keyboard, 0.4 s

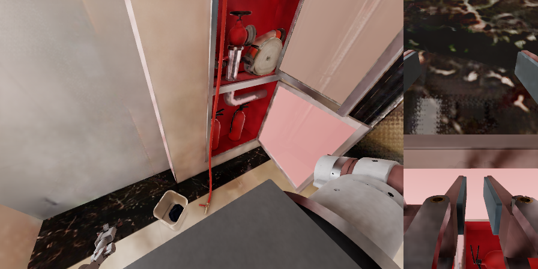R 724 587 464, 46 1 89, -1 100 -1, 16. L -635 1089 276, -36 67 64, 88 2 47, 78. Base. Head -29 41. Camera 1220, 0 66 75, 100 0 0

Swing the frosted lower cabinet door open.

R> a23 f1 s29 z23
